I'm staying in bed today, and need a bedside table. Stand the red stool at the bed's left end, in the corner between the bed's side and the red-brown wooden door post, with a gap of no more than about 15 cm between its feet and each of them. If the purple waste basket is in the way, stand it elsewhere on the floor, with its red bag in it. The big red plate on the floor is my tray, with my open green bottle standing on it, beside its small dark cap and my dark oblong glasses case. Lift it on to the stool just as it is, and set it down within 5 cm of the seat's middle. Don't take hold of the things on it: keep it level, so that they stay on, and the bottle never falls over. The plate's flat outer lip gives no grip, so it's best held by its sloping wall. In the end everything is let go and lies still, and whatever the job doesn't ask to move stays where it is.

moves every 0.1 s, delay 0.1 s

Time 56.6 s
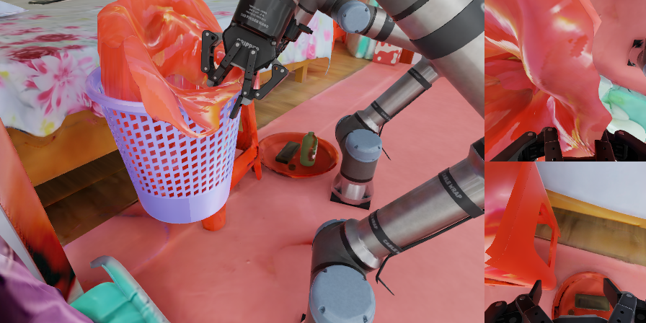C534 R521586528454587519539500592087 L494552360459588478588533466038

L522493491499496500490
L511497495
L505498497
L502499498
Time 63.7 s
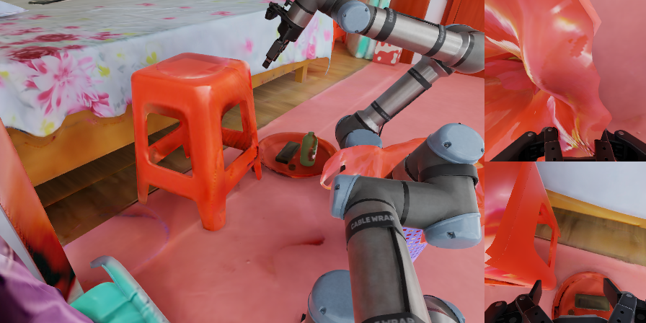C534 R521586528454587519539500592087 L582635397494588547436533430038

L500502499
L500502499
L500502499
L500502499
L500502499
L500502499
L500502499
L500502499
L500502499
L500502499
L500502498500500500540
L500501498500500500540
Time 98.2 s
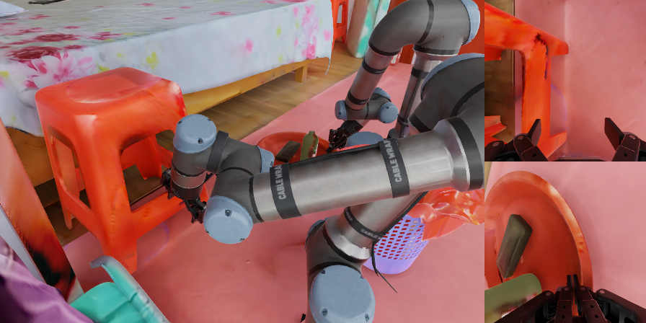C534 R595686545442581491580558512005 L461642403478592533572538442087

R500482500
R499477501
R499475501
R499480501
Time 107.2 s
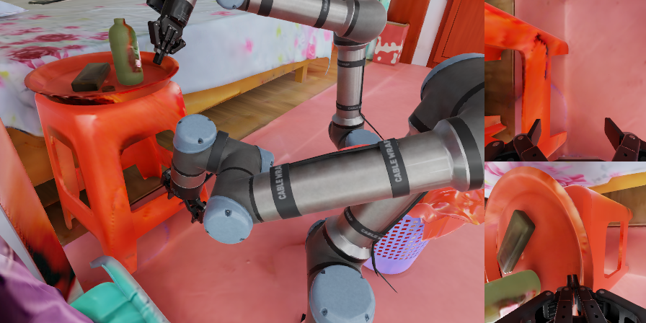C534 R439567471461581457551558564005 L461642403478592533572538442087

R502504500
R502504500
R502504500
R502503500
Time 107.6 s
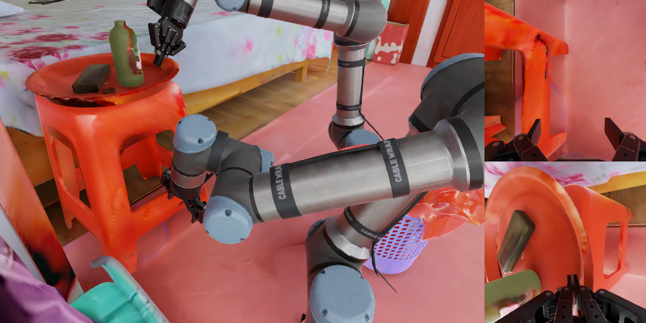C534 R439568471461581457551558564005 L461642403478592533572538442087

R501503500
R501503500
R501504500
R501504500500499500495
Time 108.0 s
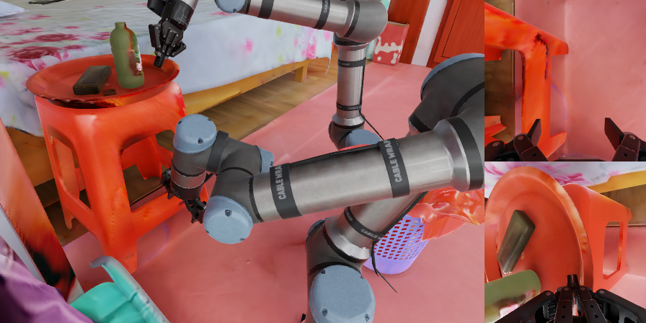C534 R439569472461581457551558564005 L461642403478592533572538442087

R502503500
R502502500
hold
hold
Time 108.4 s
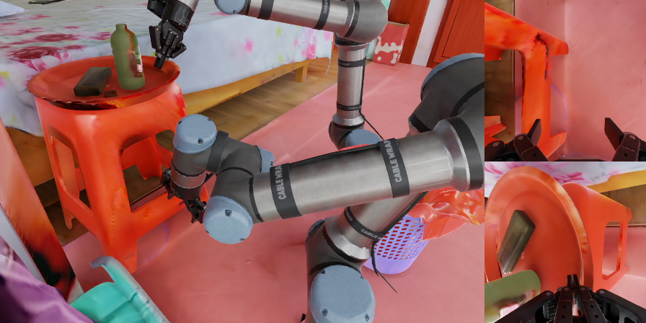C534 R439570472461581457550558564005 L461642403478592533572538442087

hold
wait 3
R500499500500500500517
R500500500500500500517
R499500500500500500517
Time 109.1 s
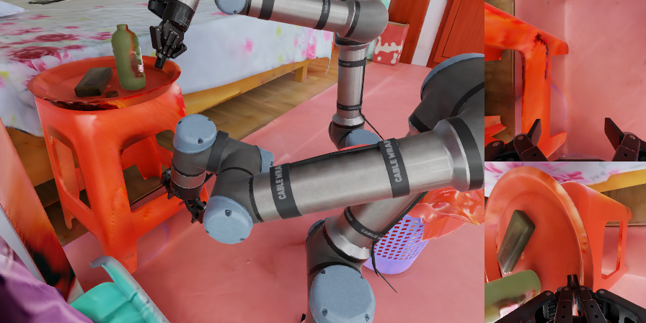C534 R439570472461581457550558564005 L461642403478592533572538442087

R499500500500500500517
R499500500500500500509
hold
hold
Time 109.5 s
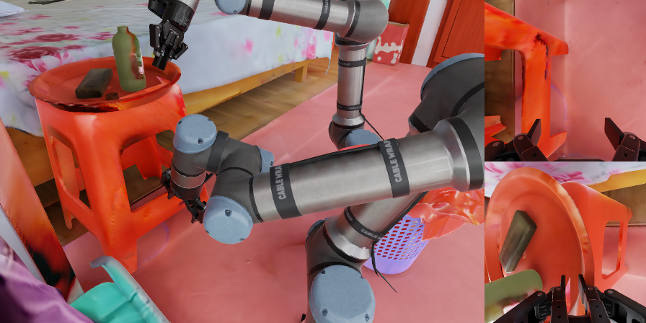C534 R439570472461581457550558564022 L461642403478592533572538442087

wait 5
R503496503
R505491505
R507486508
R509481509
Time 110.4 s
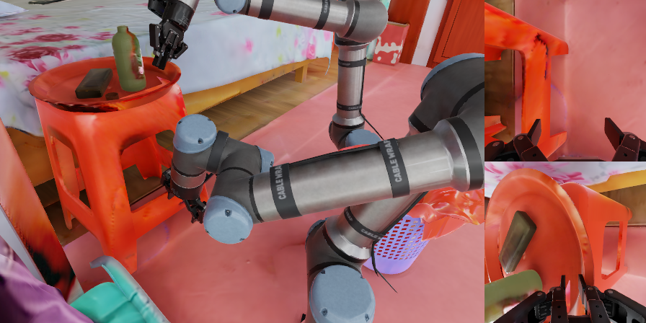C534 R439569472461581457550558564022 L461642403478592533572538442087

R510478510
R511477511
R511477511
R511478511
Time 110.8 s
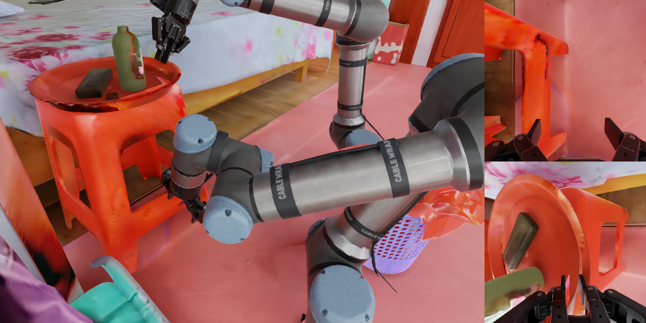C534 R441565474461581457550558564022 L461642403478592533572538442087

R511478511
R511477511
R511477511
R511477511
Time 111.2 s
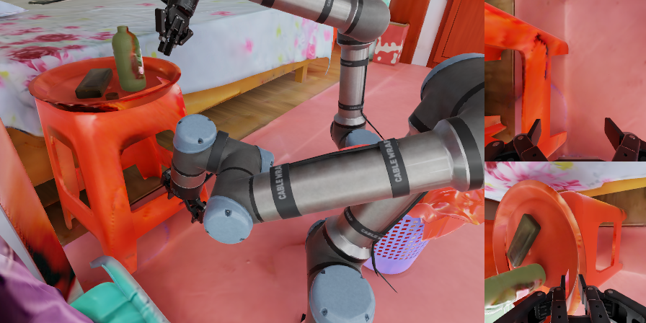C534 R444560477461581457550558564022 L461642403478592533572538442087

R511477511
R511477511
R511477511
R510477511
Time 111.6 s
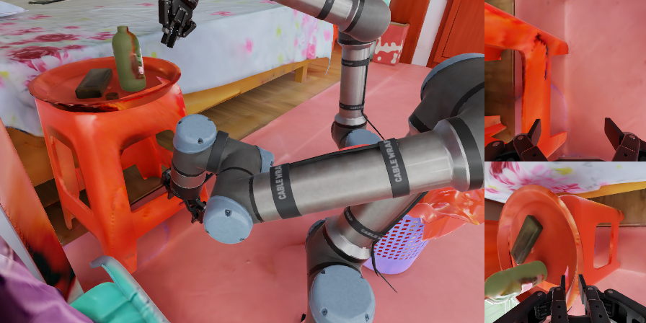C534 R446556480461581457550558564022 L461642403478592533572538442087

R508482508
R506487505
R504492503
R502496501
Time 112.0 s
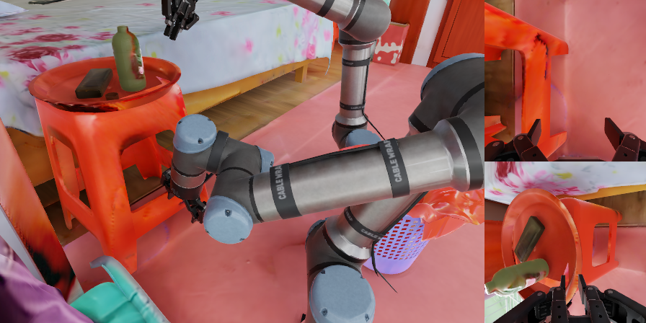C534 R448551482461581457550558564022 L461642403478592533572538442087

R502498500
R501499500
hold
hold
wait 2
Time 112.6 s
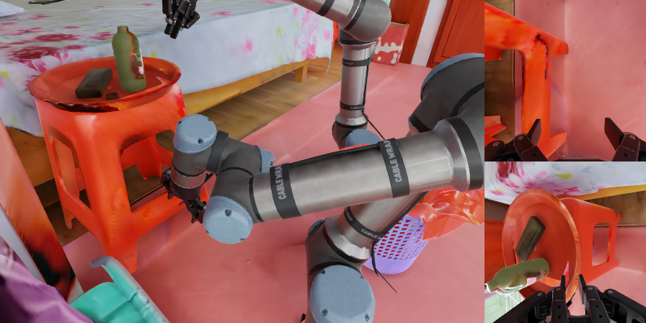C534 R448550482461581457550558564022 L461642403478592533572538442087

hold
hold
hold
hold
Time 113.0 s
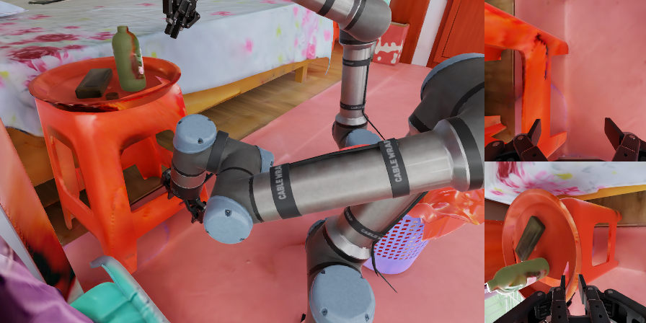C534 R449550482461581457550558564022 L461642403478592533572538442087

hold
hold
hold
hold
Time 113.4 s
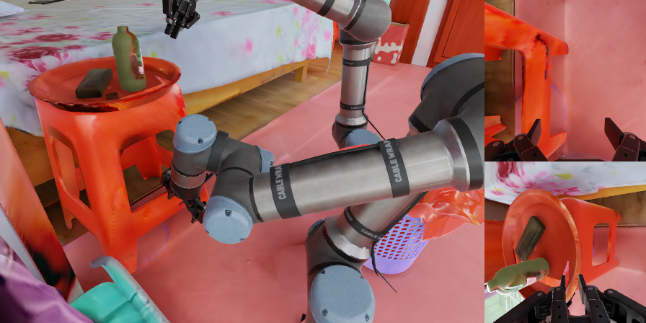C534 R448550482461581457550558564022 L461642403478592533572538442087

done
